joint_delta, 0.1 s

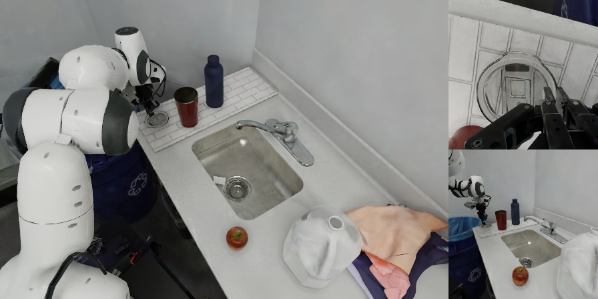R joints 29 32 15 -95 -11 125 49, 507 453 51, 0 0 -100, 1 100 0, 9. Camera 119 -313 874, 44 42 -79, 69 -72 0

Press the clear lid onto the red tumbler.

R499497501504503493497491
